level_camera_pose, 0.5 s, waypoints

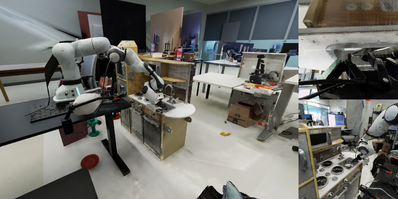R 151 589 1207, 55 71 43, -61 0 79, 50. Camera 590, 0 38 93, 100 0 0
R538647552555571543439500579050

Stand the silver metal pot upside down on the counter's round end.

R540652553556571543440500580050
